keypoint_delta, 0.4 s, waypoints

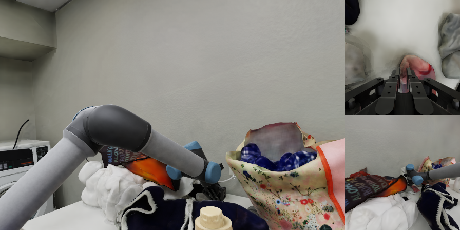R 192 416 934, 41 91 -2, 60 -28 -75, 10. Camera 444, 0 1 100, 100 6 0

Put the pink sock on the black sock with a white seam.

R497341530478504521469515537
